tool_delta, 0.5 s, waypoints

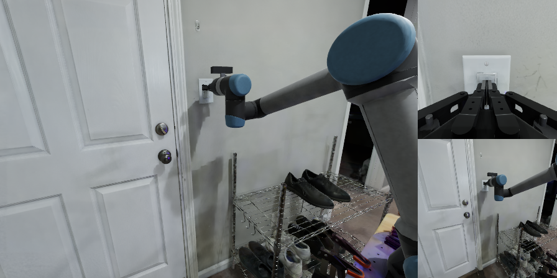R 0 -24 887, -40 0 92, 92 0 40, 1. Camera 524, -1 26 97, 100 3 0

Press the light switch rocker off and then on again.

R498499506500500501499
